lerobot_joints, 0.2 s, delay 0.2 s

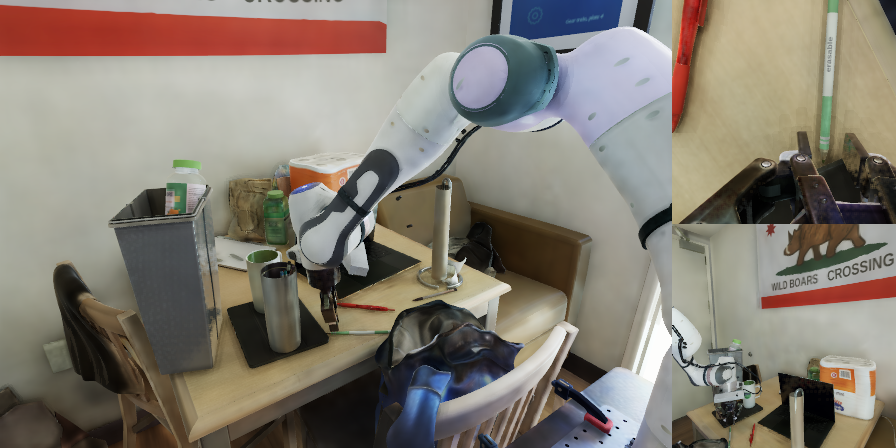R joints 1 43 12 -100 -23 136 -32, 620 117 33, -7 -12 -99, -84 54 0, 30. Camera -58 507 586, 80 -48 -36, -52 -85 -3
{"j1.pos": 0.8, "j2.pos": 43.4, "j3.pos": 12.3, "j4.pos": -100.2, "j5.pos": -22.6, "j6.pos": 135.7, "j7.pos": -31.8, "grip.pos": 34}

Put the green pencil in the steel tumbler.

{"j1.pos": 0.9, "j2.pos": 44.6, "j3.pos": 12.3, "j4.pos": -99.4, "j5.pos": -22.8, "j6.pos": 136.2, "j7.pos": -31.9, "grip.pos": 34}
